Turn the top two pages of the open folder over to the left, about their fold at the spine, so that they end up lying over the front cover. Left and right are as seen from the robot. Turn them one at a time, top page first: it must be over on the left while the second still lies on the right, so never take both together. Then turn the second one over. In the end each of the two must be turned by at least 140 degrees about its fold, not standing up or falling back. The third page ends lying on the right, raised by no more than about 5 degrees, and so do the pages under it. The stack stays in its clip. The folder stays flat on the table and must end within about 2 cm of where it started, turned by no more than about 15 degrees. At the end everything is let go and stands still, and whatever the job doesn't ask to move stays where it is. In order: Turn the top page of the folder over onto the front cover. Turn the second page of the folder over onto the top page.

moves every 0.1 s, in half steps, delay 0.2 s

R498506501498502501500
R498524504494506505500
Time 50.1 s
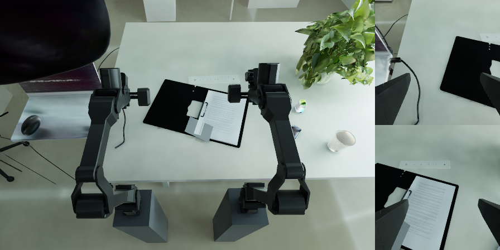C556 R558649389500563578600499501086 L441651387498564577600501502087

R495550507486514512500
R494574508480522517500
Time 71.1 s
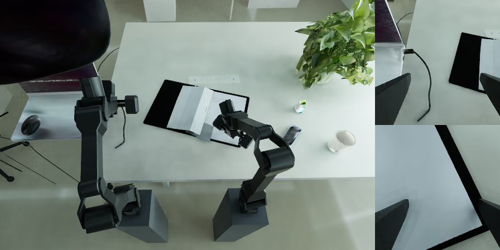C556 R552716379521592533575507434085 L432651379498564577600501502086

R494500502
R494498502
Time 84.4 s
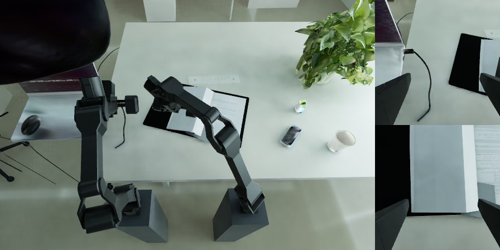C556 R490686392519590540595493471086 L432651379498564577600501502086

hold
hold
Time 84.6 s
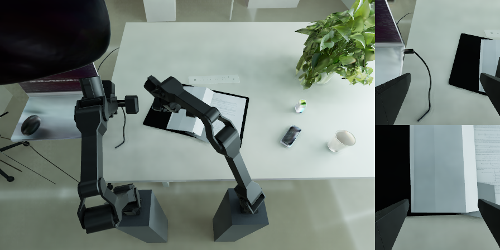C556 R490686392519590540595493471086 L432651379498564577600501502086

R516484497
R558452485
R586428475
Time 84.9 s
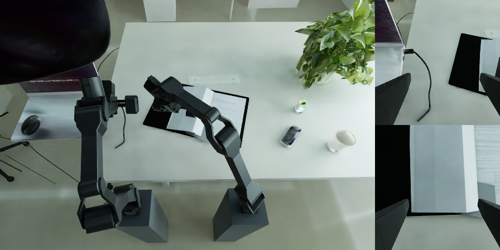C556 R490686392519590540595493471086 L432651379498564577600501502086

R579440475
R538474486
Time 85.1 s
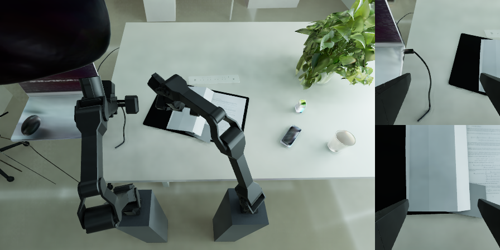C556 R496680391519590540595493471086 L432651379498564577600501502086

R506496495
hold
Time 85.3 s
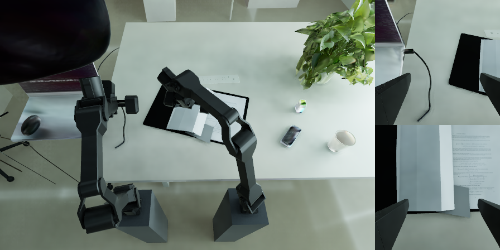C556 R503674389519590540595493470086 L432651379498564577600501502086

hold
hold
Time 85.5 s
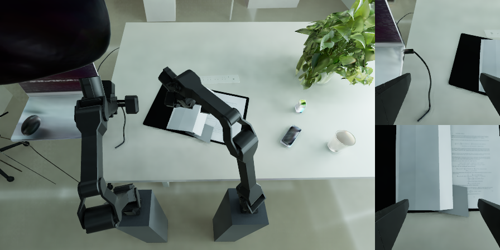C556 R504674388519590540595493471086 L432651379498564577600501502086

hold
hold
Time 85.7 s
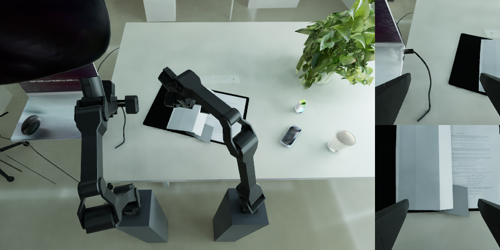C556 R504674388519590540595493471086 L432651379498564577600501502086

hold
hold
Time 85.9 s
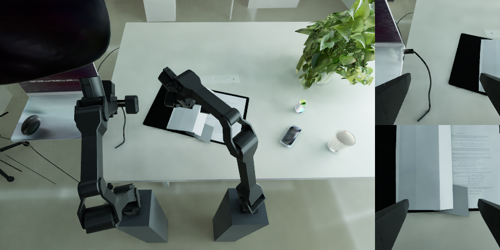C556 R504674388518590540595493471086 L432651379498564577600501502086

hold
hold
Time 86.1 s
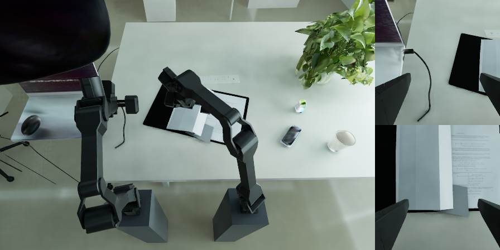C556 R504674388518590540595493471086 L432651379498564577600501502086

hold
hold
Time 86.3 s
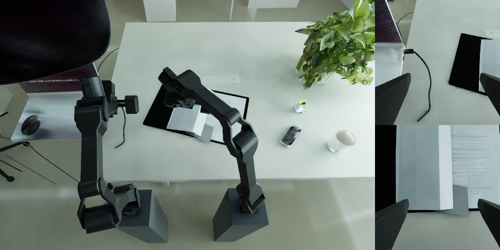C556 R504674388518590540595493471086 L432651379498564577600501502086

hold
hold
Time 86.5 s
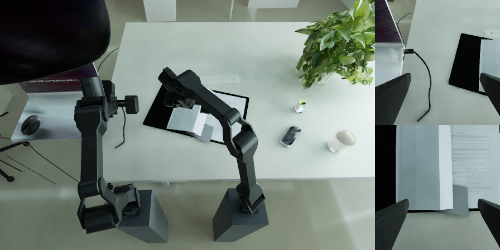C556 R504674388519590540595493471086 L432651379498564577600501502086

hold
hold
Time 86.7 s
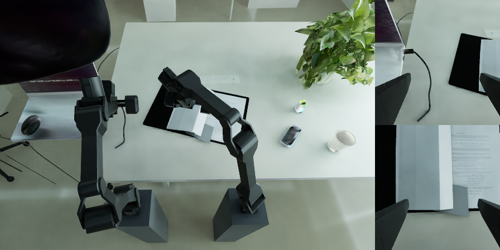C556 R504674388519590540595493471086 L432651379498564577600501502086

done
